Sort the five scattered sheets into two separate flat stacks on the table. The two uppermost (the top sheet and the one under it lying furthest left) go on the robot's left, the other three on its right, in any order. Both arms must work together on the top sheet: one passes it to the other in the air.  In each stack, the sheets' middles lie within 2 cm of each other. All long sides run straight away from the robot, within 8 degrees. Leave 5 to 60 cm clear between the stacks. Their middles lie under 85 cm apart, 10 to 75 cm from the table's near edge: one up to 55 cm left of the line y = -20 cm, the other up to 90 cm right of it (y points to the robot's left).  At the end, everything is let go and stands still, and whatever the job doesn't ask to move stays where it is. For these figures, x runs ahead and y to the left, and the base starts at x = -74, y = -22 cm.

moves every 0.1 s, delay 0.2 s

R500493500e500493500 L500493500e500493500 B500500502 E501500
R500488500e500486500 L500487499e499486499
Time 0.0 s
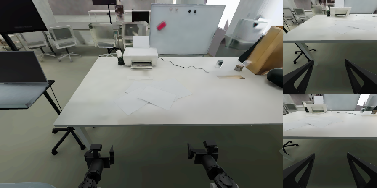C540 R576652323497533594600500503089e575644163 L451654319497536593600502503089e459644160 E500540

R500482500e500481501 L500481499e499480499
R500479500e500478500 L500479499e499478499
R500478500e500478501 L500477499e499477499
R500478500e500478500 L500477499e499477499
R500478500e500478500 L500477500e499477499
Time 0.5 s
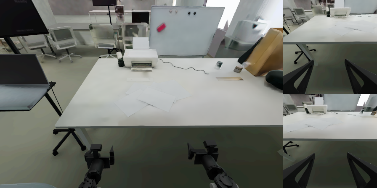C541 R575651327497533594600500503089e574644167 L449654323497536593600502503089e458643164 E500540

R500478501e500478501 L499477500e499477500
R500478500e500478500 L499478499e499477499
R500477500e500478500 L500478499e499477499
R500478500e500478500 L500478500e499477500
R500478500e500477500 L500477500e499477500
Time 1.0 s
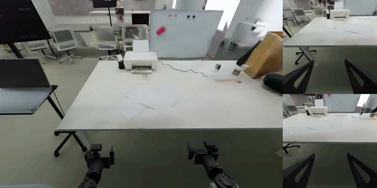C540 R577653328497533594600500503089e576646168 L451656324496536593600502503089e461646165 E500540

R500478500e500477500 L500477500e499477500
R500478500e500478500 L500478499e499477499
R500478500e500478501 L499478499e499477499
R500478500e500478500 L499478499e500477500
R500477500e500478500 L500477500e500477500
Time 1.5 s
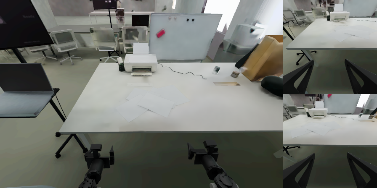C540 R576652326497533594600500503089e574646166 L450655322497536593600502503089e459645163 E500540

R500477500e500478500 L500477500e499478500
R500485500e500485500 L500485500e499484500
R500492500e500492500 L500492499e499491499
R500497500e500497500 L500497499e499496499
Re500498500 Le499498499
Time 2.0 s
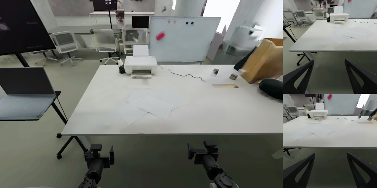C540 R573653326498533594600500503089e571647166 L447655322497536593600502502089e455646163 E500540

Re500499500 Le499498500
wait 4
B505500500
B510500500
B514500500
B518500501
B519500500
B519500500
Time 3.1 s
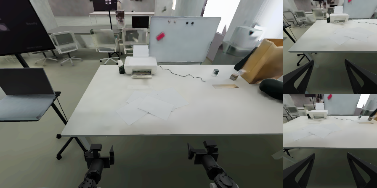C540 R573656327496533594600500504089e572649167 L447658322496536593600502504089e457648163 E500540

B520500500
B519500500
B520500500
B520500500
B520500500
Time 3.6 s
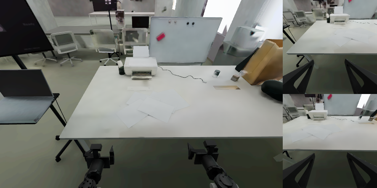C540 R576652329497533594600500503089e574646169 L450655325497536593600502503089e459645166 E500540

B519500500
B519500500
B519500500
B519500500
B520500500
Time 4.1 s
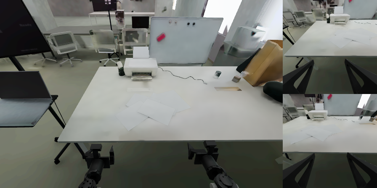C541 R577653328497533594600500503089e576646168 L451655324496536593600502503089e461646165 E500540

B520500500
B520500500
B520500500
B519500500
B519500500
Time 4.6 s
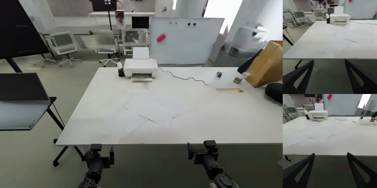C539 R575651330498533594600500502089e571645170 L449654327498536593600502502089e456644168 E500540

B519500500
B519500500
B520500500
B520500500
B520500500
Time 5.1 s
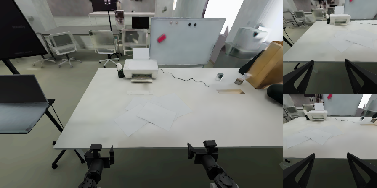C540 R575655331497533594600500503089e573648172 L449657327497536593600502503089e458648168 E500540

B520500500
B519500500
B519500500
B519500501
B519500500
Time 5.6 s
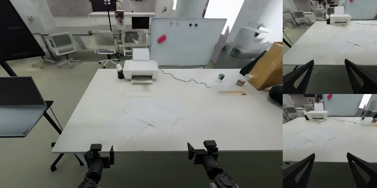C540 R578656334496533594600500504089e578649175 L452658329496536593600502504089e463649170 E500540

B520500500
B520500500
B520500500
B519500500
B519500500
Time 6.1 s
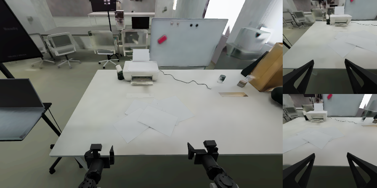C540 R575652328498533594600500502089e573646168 L450655325497536593600502502089e458645166 E500540

B519500500
B519500500
B520500500
B520500500
B520500500
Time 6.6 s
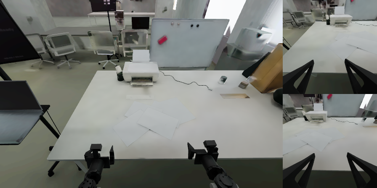C540 R577653329497533594600500503089e576646169 L451655325496536593600502503089e461646166 E500540

B520500500
B519500500
B519500500
B519500500
B519500500
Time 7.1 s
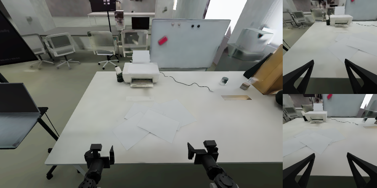C539 R576651328498533594600500502089e572644169 L450653326497536593600502502089e457643167 E500540

B520500500
B520500500
B520500500
B519500500
B519500500
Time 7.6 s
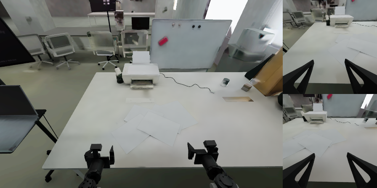C540 R577651330498533594600500502089e575645170 L452653326497536593600502502089e459644167 E500540

B519500500
B519500500
B520500500
B520500500
B520500500
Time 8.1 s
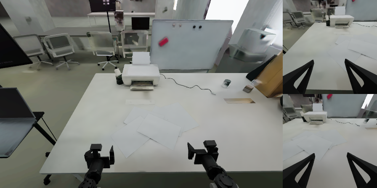C541 R575655327498533594600500502089e573649167 L450657323497536593600502502089e458648164 E500540

B520500501
B519500500
B519500500
B519500500
B519500500
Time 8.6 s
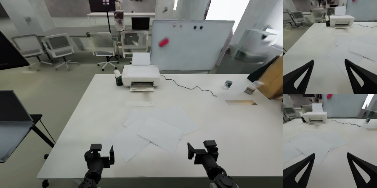C540 R578656329497533594600500503089e576649169 L452658325497536593600502503089e461649166 E500540

B520500500
B520500500
B515500500
B510500500
B505500500
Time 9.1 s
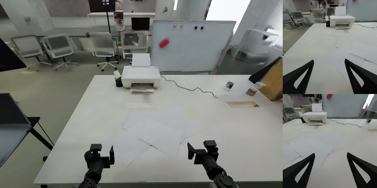C540 R573651329497533594600500503089e571644169 L447653326497536593600502502089e456644166 E500540

hold
hold
hold
E501615
E501615
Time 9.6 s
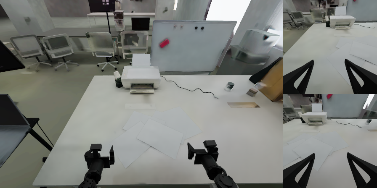C540 R576651328497533594600500503089e575645168 L450654323496536593600502503089e460644164 E500545

E501570
E501515
hold
hold
R493505503498495499460
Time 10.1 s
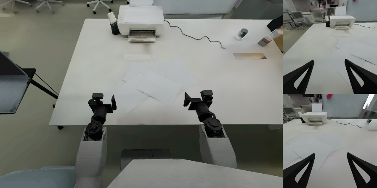C564 R579644325497533594600500503089e578637166 L453646321497536593600502503089e462636162 E500563

R486510505496491498460
R481518508494485496460
R476521510493481495478
R475524512492480494494
R476522513493480494500
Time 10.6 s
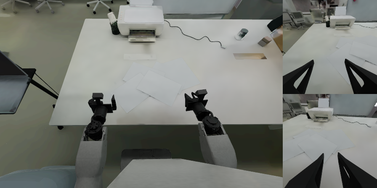C564 R570651326480541589598499522032e587638171 L453646321497536593600502503089e462636162 E500563

R475522513493480494500
R476523513493480494500
R475525515493480494500
R474525516493480494500
R474525517493481494500
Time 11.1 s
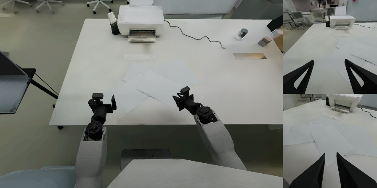C564 R554664331454555570583497556032e605639187 L453646321497536593600502503089e462636162 E500563

R474525518493481494500
R477523518494483494500
R478521517495484495500
R484515516496487496500
R488511514497490497500
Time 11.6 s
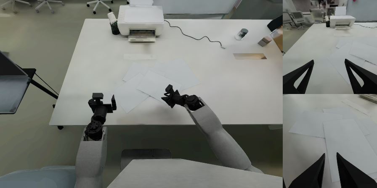C564 R539679335440567544559500581032e613638210 L453646321497536593600502503089e462636162 E500563

R492506511499494498500
R495505508499496498500
R497502503
hold
hold
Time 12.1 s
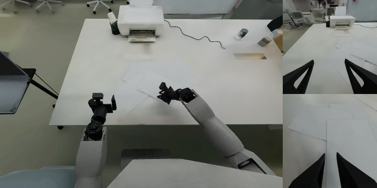C564 R534682340438570535550501587032e614638222 L453646321497536593600502503089e462636162 E500563

hold
R502502499
R502504497
R503506496
R503507495
R503507495
R503507496
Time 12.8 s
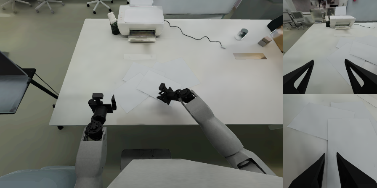C564 R534684339438570534549501587032e614638221 L453646321497536593600502503089e462636162 E500563

R503507496
R504506496
R503506496
R503507496
R503507496500499500500
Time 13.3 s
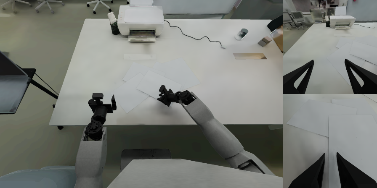C564 R535687337438570534549501587032e614638220 L453646321497536593600502503089e462636162 E500563

R503507495
R503505497
R502504498
R501503499
R501503500
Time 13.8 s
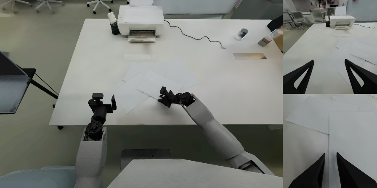C564 R536690336437570534549501587032e615638219 L453646321497536593600502503089e462636162 E500563

R500504500
R500504500
R499503499
R500502499
R500502500
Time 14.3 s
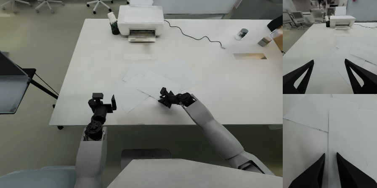C564 R537692336438571534549501587032e615638219 L453646321497536593600502503089e462636162 E500563

R499504500
R499504500
R498503500
R500500500
hold
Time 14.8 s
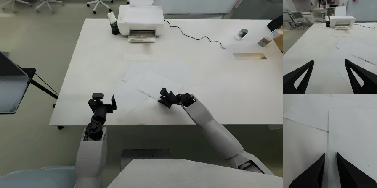C564 R538692336437570534548501588032e615638219 L453646321497536593600502503089e462636162 E500563

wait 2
R499500500500500500468
R499500500500500500468
R500500501501500500483
R501500501500500500492
R502500501500500499492
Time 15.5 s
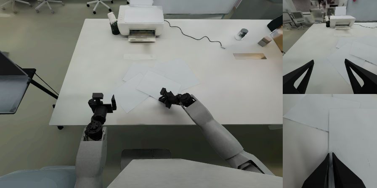C564 R537693336437570533548501588009e615638219 L453646321497536593600502503089e462636162 E500563

R501500500500500500492
R501492500
R501482501
R501462502500497500492
R501445504501495501492
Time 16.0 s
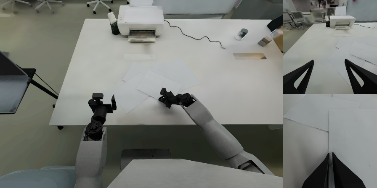C564 R537692335438571533549502587009e616637220 L453646321497536593600502503089e462636162 E500563

R506436509502493500492
R507431513502492500492
R506431512501491500492
R506431512502490500492
R506432513502489501492
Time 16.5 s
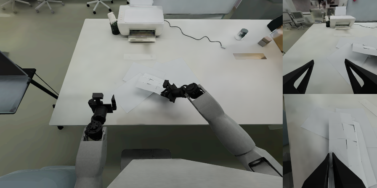C564 R538665337434571525537503593009e624631227 L453646321497536593600502503089e462636162 E500563

R507432514502489501492
R507439513502489500492
R505445511502490500492
R503460508501492500492
R501471505501494500492
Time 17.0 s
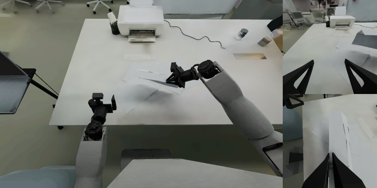C564 R542637343430571514520501598009e632622242 L453646321497536593600502503089e462636162 E500563

R500485500500497500492
R499493498
R499497497
R498497497
R498497496
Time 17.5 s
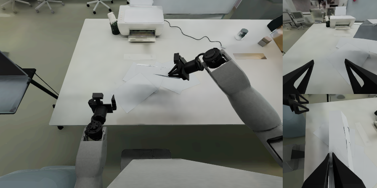C564 R542629345430571512516499599009e634618248 L453646321497536593600502503089e462636162 E500563

R499498497
R500498499
R500498499
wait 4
R515499502
R529499504
